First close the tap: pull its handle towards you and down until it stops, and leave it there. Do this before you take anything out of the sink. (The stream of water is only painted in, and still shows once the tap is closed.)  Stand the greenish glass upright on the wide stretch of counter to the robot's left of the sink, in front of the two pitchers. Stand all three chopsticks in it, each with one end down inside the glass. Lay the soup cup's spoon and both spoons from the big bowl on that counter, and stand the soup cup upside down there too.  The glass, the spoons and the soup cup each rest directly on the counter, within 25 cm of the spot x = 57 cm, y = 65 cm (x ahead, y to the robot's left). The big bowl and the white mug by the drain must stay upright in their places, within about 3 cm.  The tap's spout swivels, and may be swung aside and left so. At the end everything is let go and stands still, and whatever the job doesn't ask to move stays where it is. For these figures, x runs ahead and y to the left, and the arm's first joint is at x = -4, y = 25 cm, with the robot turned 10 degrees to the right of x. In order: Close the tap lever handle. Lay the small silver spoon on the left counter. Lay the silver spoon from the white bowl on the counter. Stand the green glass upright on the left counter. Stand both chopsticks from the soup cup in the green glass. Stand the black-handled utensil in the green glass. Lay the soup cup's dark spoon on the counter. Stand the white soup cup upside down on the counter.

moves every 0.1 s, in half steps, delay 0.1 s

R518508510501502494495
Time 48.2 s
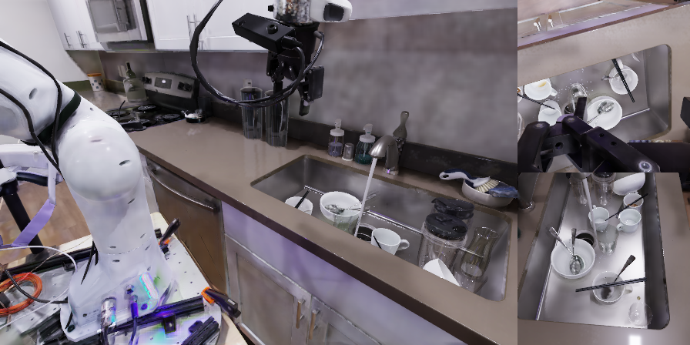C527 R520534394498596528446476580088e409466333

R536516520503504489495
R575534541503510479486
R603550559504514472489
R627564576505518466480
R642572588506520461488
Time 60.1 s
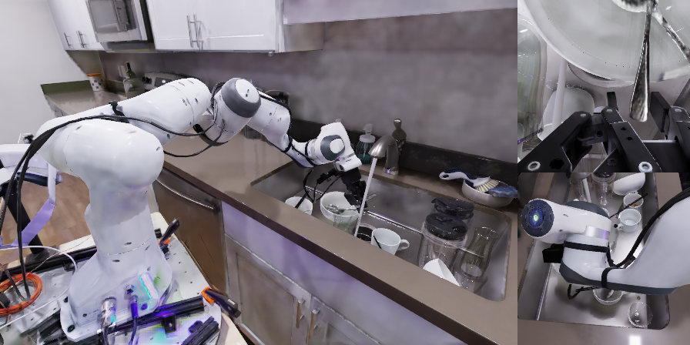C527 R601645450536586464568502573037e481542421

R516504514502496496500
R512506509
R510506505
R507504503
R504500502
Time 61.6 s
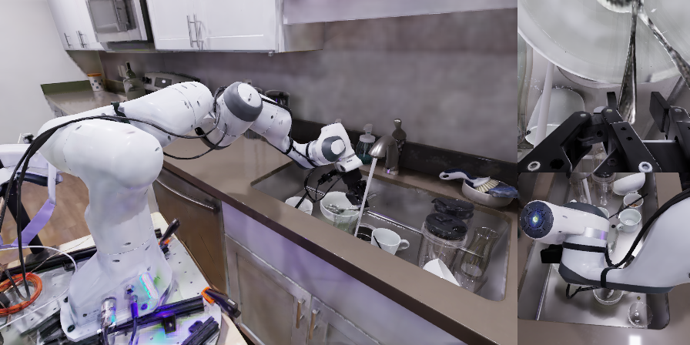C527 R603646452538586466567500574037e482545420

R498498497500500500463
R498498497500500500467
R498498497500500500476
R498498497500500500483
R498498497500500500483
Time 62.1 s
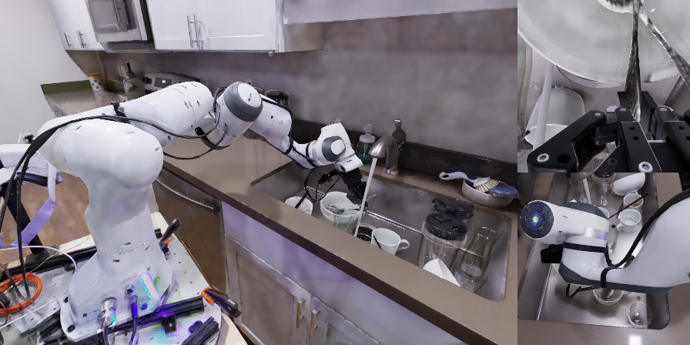C527 R603646452539586466567500574017e482545420

R496498498500500500483
R496498498
R494500499
R494500499
R496500500
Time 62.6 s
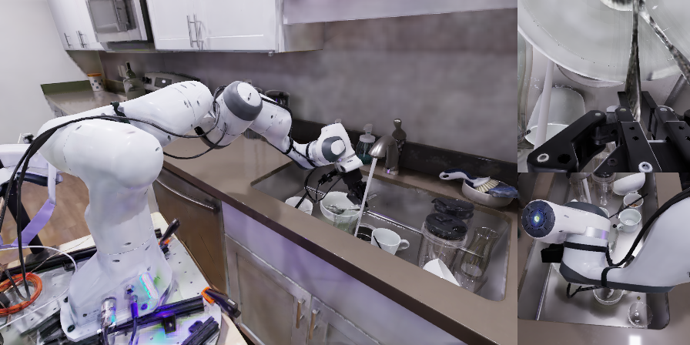C527 R603646452539586466567499574017e481544420

R493478504
R493454507
R487418513
R483388515
R470366516499500503490
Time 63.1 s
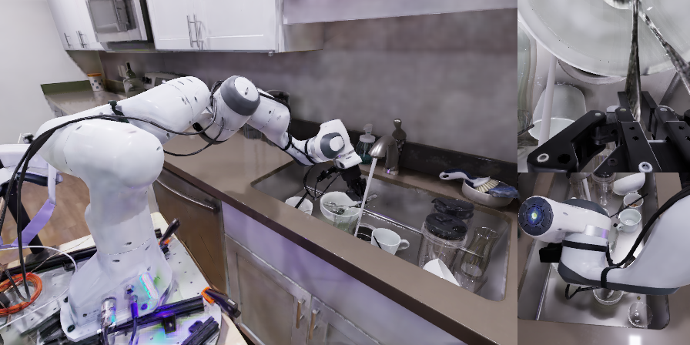C527 R602641453539586467567498574017e479539422

R456356513501502506490
R420366512508504516490
R390378512515504524490
R351410515525506532490
R321440519534506540490
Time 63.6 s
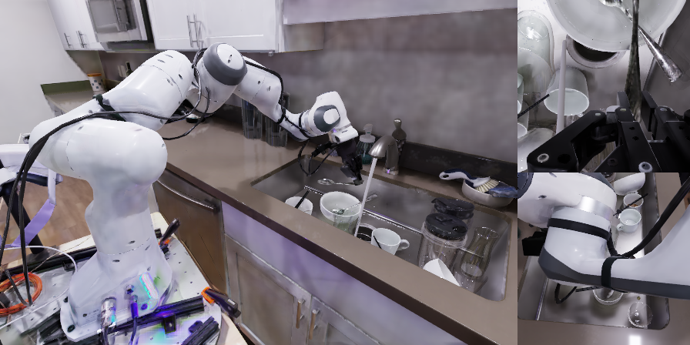C527 R593618459536589472567497574017e471520424

R302466534539508544490
R297476544541508543490
R310478566536508534490
R325476583530508526490
R348476604522508517490
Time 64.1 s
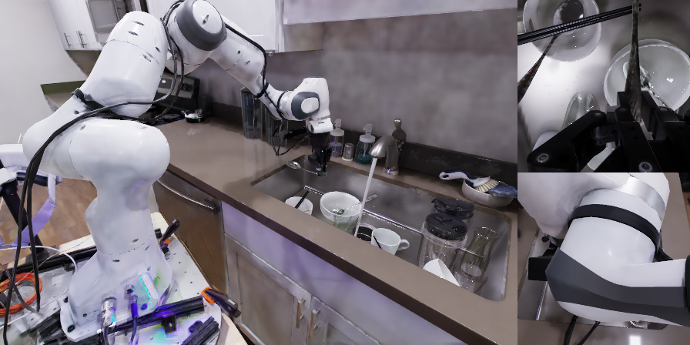C527 R558614469512599490570499571017e459498420

R365478617514510510490
R381480626509512506490
R388482631506512506490
R401488628503512505490
R412492628501512506490
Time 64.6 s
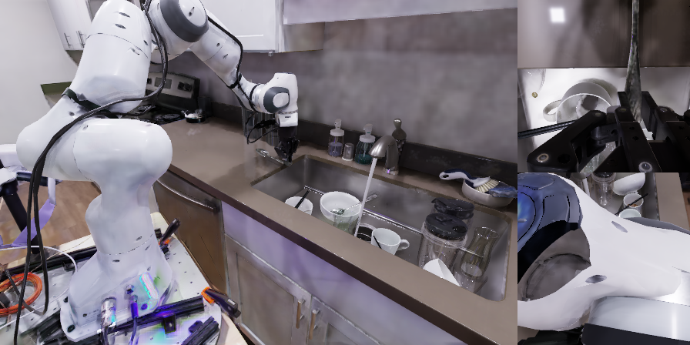C527 R528613491505600497570499571017e449493420

R441508614499512503490
R469524602498512501490
R496534580497510499490
R513538563497510499490
R525528544499510498490
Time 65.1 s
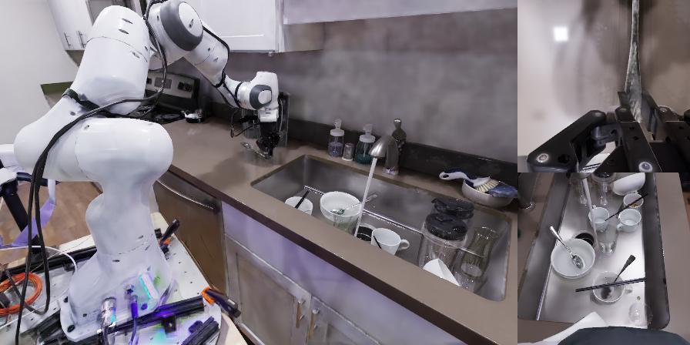C527 R512614508502600498571500570017e445497423

R529516531500510500490
R529506524500510500490
R529506517500510500490
R528506515498508501490
R528506515498508501490
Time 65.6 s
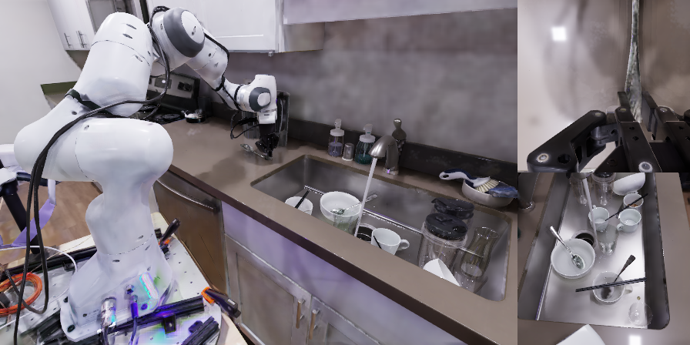C527 R512616511503600498572499570017e445500426

R528506515500506500490
R524506516
R517506516
R510506515
R500500500500500500490
